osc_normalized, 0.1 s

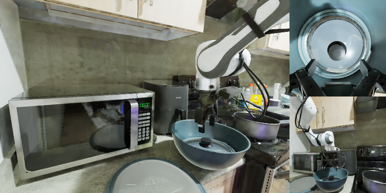R 545 1 137, -6 -7 -100, 27 -96 5, 88. Camera 161 477 375, 89 -42 -19, -42 -90 3

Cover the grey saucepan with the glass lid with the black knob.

[0.000, -0.001, -0.002, 0.000, 0.000, 0.000, -1.00]
